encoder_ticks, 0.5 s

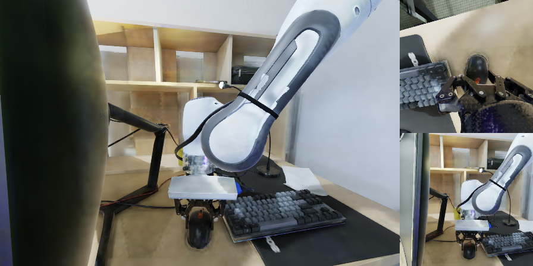R joints -1 36 35 -121 -37 147 71, 458 326 19, -1 -1 -100, 22 98 -1, 65. Camera 126 382 338, 97 -16 -16, -16 -99 0
2034,2461,2441,668,1623,3718,2860,65

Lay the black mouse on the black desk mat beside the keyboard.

1995,2402,2493,652,1683,3684,2821,25
